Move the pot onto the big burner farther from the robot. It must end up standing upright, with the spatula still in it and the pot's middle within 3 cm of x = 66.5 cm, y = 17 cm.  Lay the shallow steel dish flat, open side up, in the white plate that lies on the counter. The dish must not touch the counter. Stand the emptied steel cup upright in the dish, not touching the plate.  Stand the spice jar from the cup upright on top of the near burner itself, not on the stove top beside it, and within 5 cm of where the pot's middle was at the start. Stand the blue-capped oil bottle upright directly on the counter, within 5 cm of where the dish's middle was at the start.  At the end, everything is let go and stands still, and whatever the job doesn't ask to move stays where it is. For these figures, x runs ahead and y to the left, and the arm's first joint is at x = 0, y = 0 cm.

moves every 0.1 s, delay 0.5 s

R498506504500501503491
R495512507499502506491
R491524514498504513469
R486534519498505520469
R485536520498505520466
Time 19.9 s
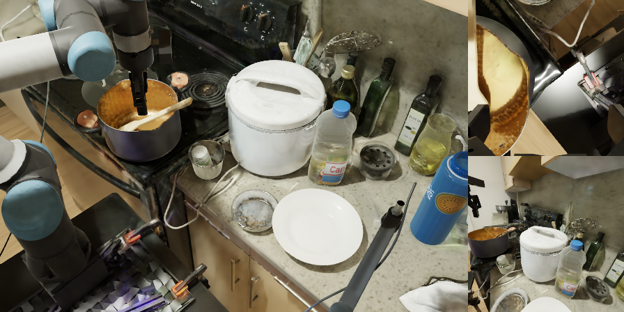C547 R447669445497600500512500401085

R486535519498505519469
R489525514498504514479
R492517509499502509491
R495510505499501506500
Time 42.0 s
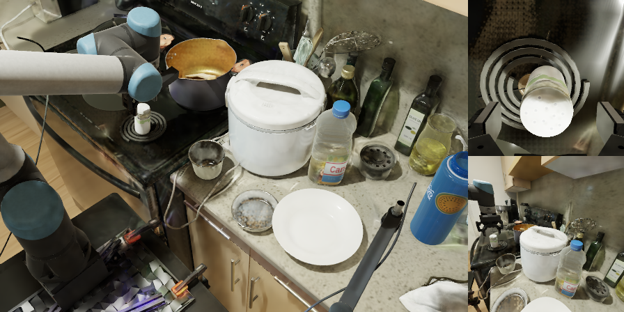C547 R439702478483598512440500420069

R571520411504499489487
R571520410504499488484
R572520410504499487486
R571520410504499487484
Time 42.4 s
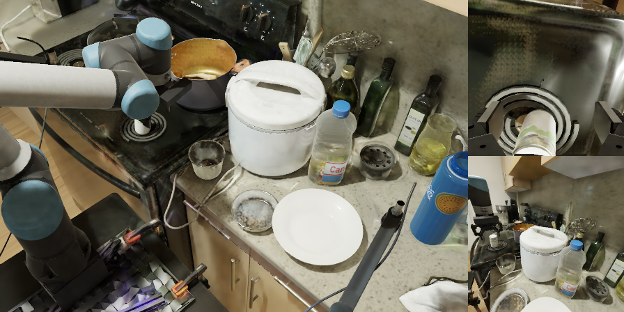C547 R452703463489598515441505420065

R571520409504499488486
R571521409504499489487
R571521409504499490488
R567520415503499491489
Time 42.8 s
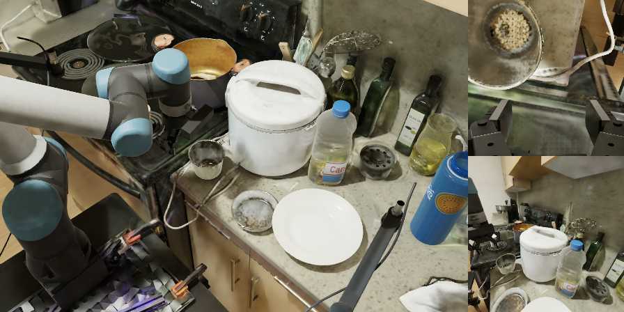C547 R469708442498598518443513419052

R563519420503499492491
R552515434502500493493
R542512446502500494495
R529507463501500496500
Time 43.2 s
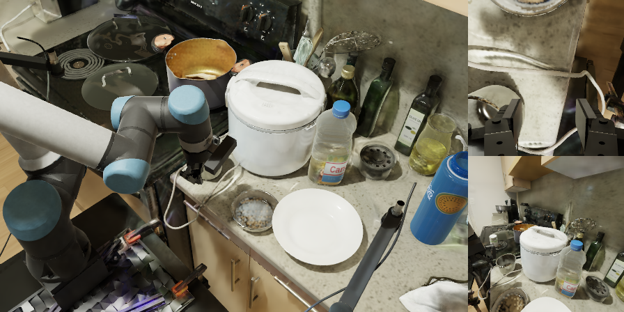C547 R487713420507598521445521419038

R518504477
R511501487
R506500493
R504499496
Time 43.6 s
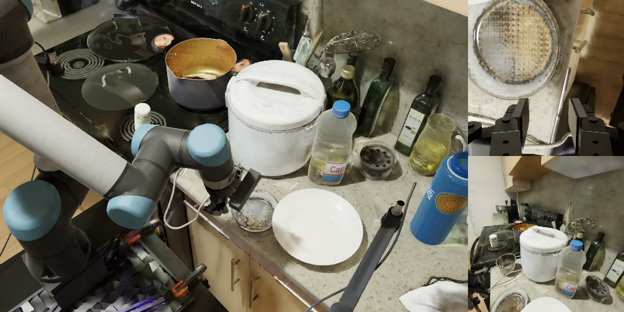C547 R501718401513596523448527419029

R503499497
R502499498
R501499499
hold
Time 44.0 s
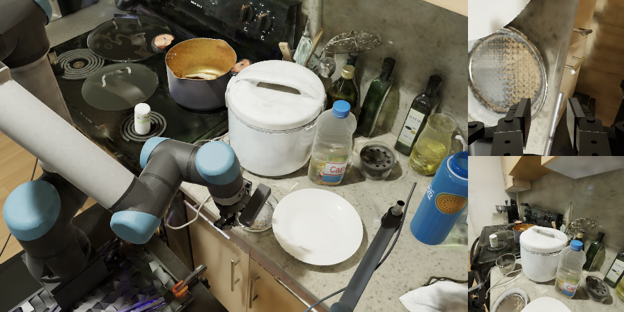C547 R504719397514596524448528419028

hold
hold
hold
R501507503
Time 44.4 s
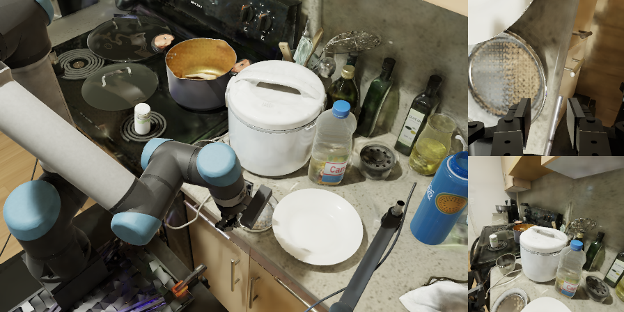C547 R505719397515596524448528419028

R501515505
R503531510
R504545515
R504551516
R504552517
R503545514
R502538512
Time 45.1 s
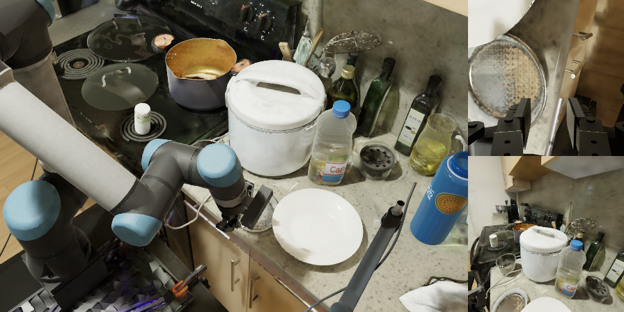C547 R505721397515596524448528419028

R501527508
R500519506
R499512504
R498507503
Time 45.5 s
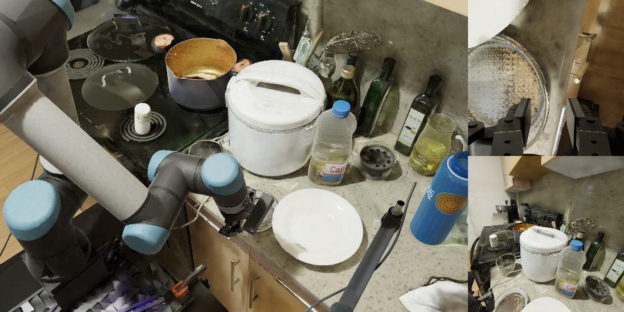C547 R507733401516596524448528419028

R498505503500500501472
R497504502500500501472
R497503502500500501472
R498502501
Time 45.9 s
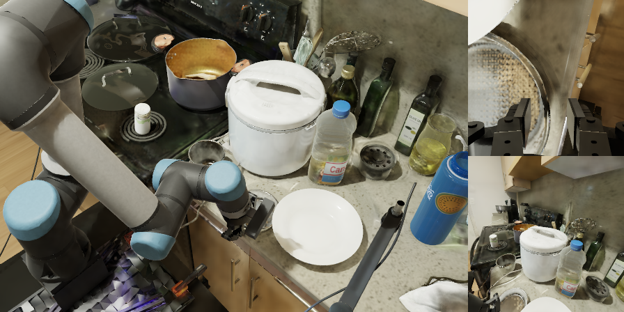C547 R508738402516596524448528419028

R499501501500500500482
hold
R497499501
R495497501
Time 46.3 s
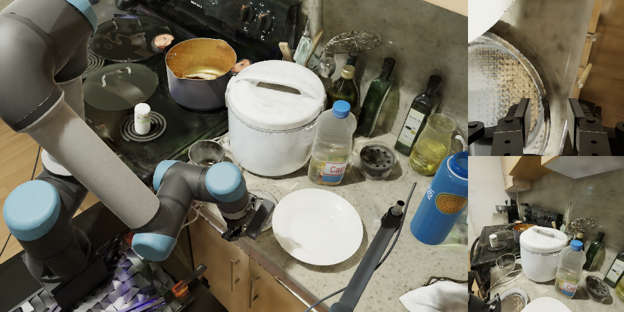C547 R508739402515596524448528420017

R489497502
R485497503
R481496504
R480496505
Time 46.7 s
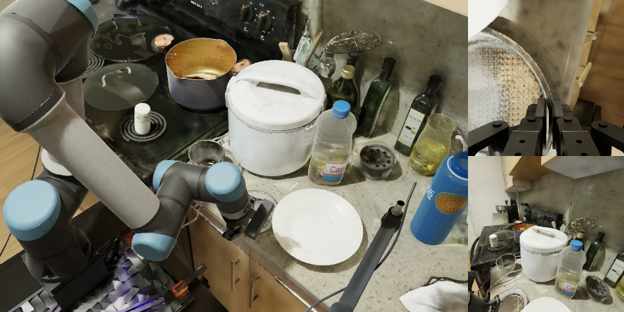C547 R507739403515596524448528419004

R483489504
R487483502
R491473501
R493465500
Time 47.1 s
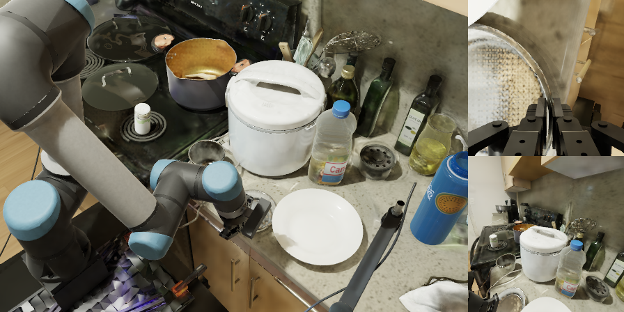C547 R505739403515596524448528419004

R495464500
R497465499
R499473499
R501481498
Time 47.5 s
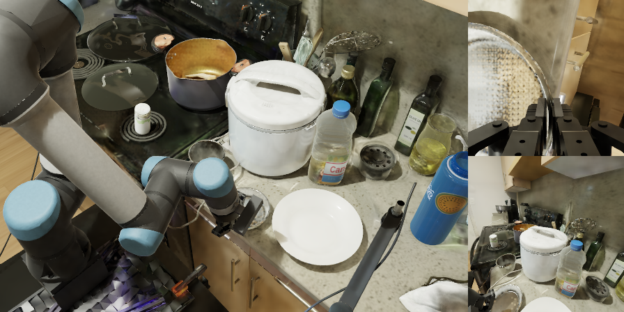C547 R500737405515596524448528419004

R502488498
R503492498
R503494498
R503495498
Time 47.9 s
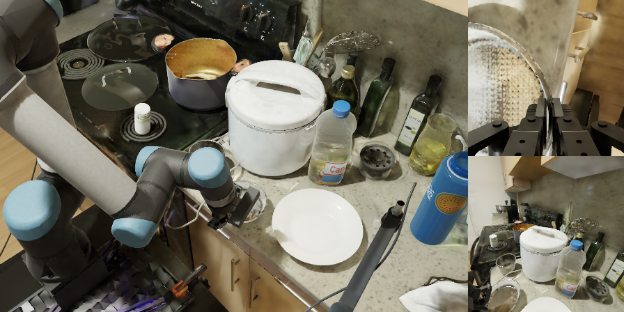C547 R499730405514596524448528419004

R503496498
R502497498
R501499499
R501500499
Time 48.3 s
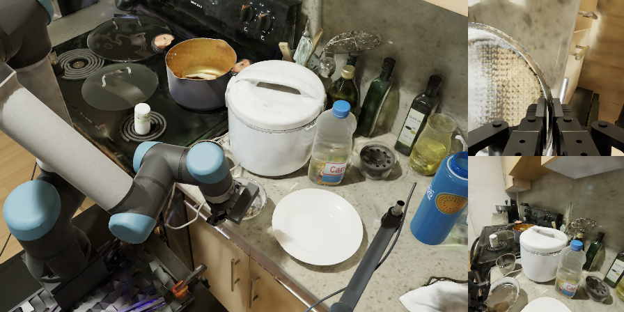C547 R498728405514596524448528419004

hold
hold
hold
hold
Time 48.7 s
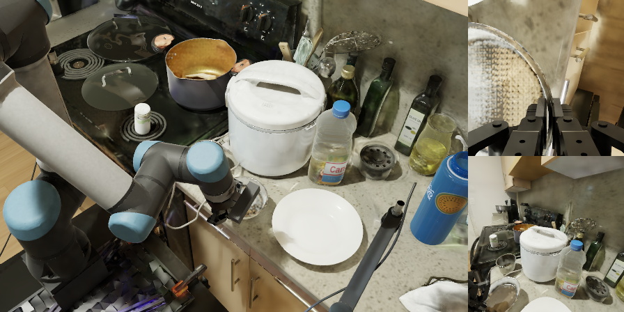C547 R499726405515596524448528419004

R507498498
R515496496
R533491490
R549487485
R569487478
R584488474
R594492470
R599495469
